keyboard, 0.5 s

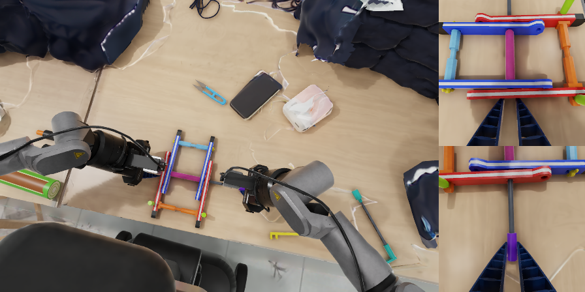R 71 892 79, -35 93 7, 21 0 98, 14. L -175 897 131, 57 81 -12, -21 0 -98, 17. Camera 911, 0 98 22, 100 0 0

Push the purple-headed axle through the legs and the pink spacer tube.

R> a8 r1 w2 x14 L> x1
